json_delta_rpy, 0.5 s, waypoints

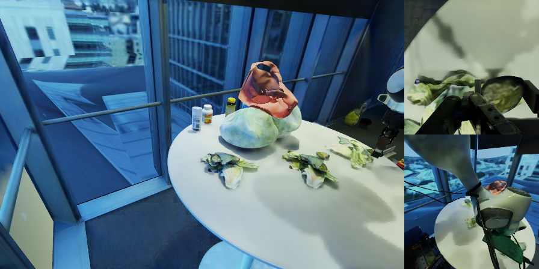R 470 -319 71, 2 -1 -100, -13 99 -1, 54. Camera 312 557 444, 73 -48 -48, -53 -85 5

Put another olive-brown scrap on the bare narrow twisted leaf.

{"arm": {"position": {"x": 48.6, "y": -24.0, "z": -6.8}, "rotation": {"roll": 0.3, "pitch": 1.1, "yaw": -1.7}}}
